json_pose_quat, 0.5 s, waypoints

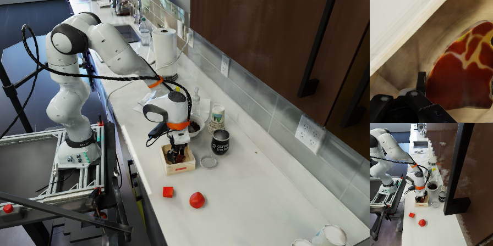R 429 -215 31, 0 0 -100, 69 72 0, 65. Camera 260 -1049 925, 18 76 -63, 97 -23 0
{"arm": {"position": [0.429, -0.215, 0.031], "rotation": [0.001, 0.372, 0.928, 0.000], "gripper": 0.065}}

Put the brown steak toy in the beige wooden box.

{"arm": {"position": [0.429, -0.216, 0.031], "gripper": 0.075}}
